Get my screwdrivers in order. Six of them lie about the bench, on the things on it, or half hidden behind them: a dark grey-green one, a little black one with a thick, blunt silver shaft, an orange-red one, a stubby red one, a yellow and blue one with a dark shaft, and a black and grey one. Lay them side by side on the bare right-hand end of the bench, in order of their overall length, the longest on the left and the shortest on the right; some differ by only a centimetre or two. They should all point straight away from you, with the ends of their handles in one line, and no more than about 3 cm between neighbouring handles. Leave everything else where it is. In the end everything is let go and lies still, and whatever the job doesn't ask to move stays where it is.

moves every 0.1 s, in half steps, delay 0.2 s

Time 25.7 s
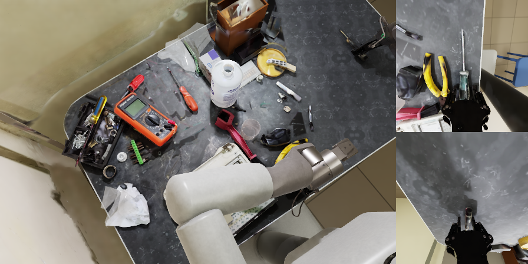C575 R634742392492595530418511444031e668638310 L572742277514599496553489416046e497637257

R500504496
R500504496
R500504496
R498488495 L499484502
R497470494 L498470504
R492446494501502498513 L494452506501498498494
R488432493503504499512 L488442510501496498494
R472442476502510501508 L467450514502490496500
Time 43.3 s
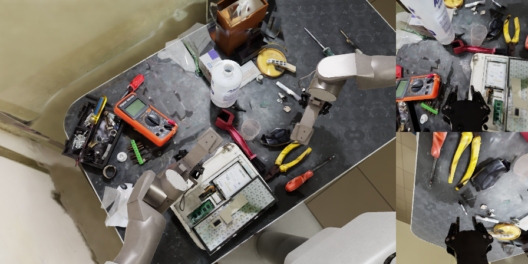C575 R584729330521598507415514551038e641626322 L490727294524588540573511433037e454633195

R473500449504518502500 L423498518504488502500
R475500448504516502500e463490505 L423498520504488502500
R476500447504516500500e461490504 L422498522505488503500e500516491
R481496451507514499500 L424498523505488503500e499518493
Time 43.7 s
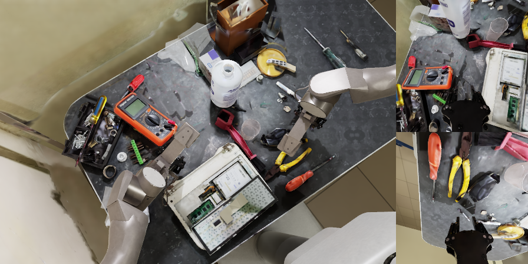C575 R579729319521598506424512564038e636627323 L476727298520587545578514439037e454634193

R478498448504514500500 L426498524506486501500
R481500447504512502500 L428498525506488501500
R482500445504512502500 L430498526505488503500
R484500441504512500500e446482499 L430498529505488503500
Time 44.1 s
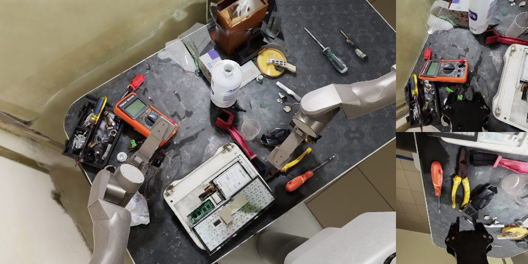C575 R576729310522597508432509572038e628627324 L461726303514586550582518446037e454636194

R483500443504510500500e422440490 L432498530505488503500
R488494455510510498500 L431498531505486503500
R490494456513510498500e412430474 L433498532505486503500
R491494452513508498500e418448472 L433498532507486504500e503522520
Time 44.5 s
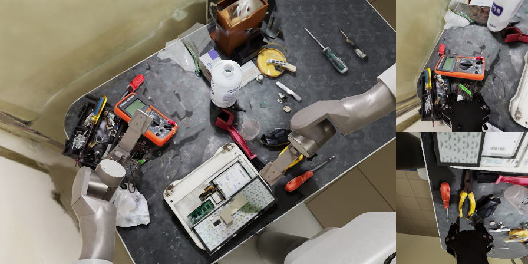C575 R573729298522597507439508579038e618623323 L447726308508584554586521454037e454638197

R491496450510506498500e427468475 L431498531506486506500e503524520
R490498451509504500500 L432498530505486503500
R488498450509506500500 L434498531505486503500
R490500451505504498500e428462457 L438498528505488503500
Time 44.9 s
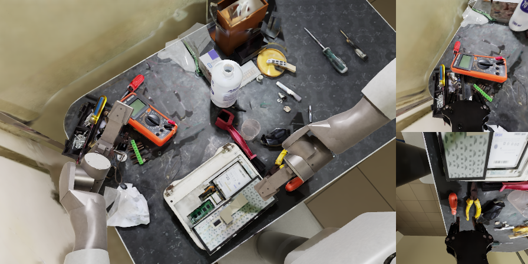C575 R571729288523596512444503583038e603615318 L433725314500582557589525463037e454641202

R490502463e434456454 L448500525503492504500
R495500484507498499500 L457500520501494503500
R496502486 L468500517502496501500
R497502485 L473500513502496501500
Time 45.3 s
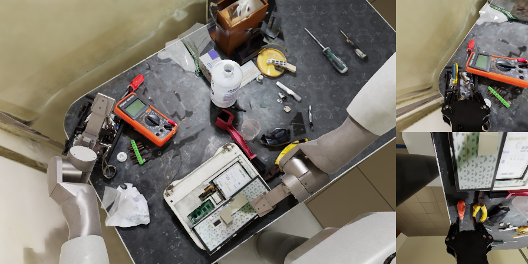C575 R570729279524596514446501584038e592611312 L422725319495581559591528470037e455642207

R498500490 L482500508
R498504495 L488502510
R499506497 L492504511
R500508496 L490506510
